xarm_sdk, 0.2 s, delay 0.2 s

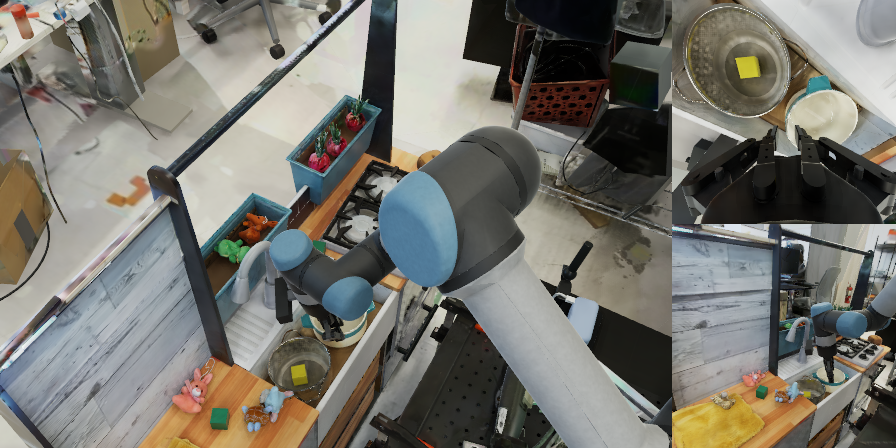R 599 -61 109, -22 -18 -96, 62 -79 1, 26. Camera 214 539 1269, 35 -55 -76, -84 -54 0
arm.set_servo_cartesian([599.4, -61.1, 109.3, 179.5, 16.8, 37.9])
arm.set_gripper_position(260)

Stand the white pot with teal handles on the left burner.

arm.set_servo_cartesian([596.2, -64.0, 82.8, 179.8, 16.9, 38.1])
